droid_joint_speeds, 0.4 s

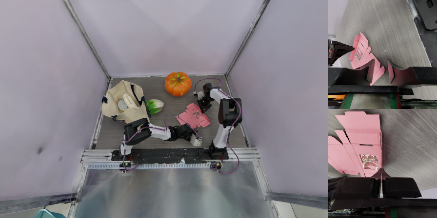R joints 3 110 76 -53 -9 -27, 329 -280 28, 5 16 -99, 49 -86 -11, 1. L joints -74 114 60 16 3 49, 150 -173 30, 16 -78 -61, -77 30 -57, 43. Camera -170 16 951, 50 2 -87, -1 -100 -3

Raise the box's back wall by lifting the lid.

[0.06, -0.01, -0.02, 0.00, -0.04, -0.62, 1.00, 0.00, 0.00, 0.01, -0.03, 0.01, 0.00, 0.50]
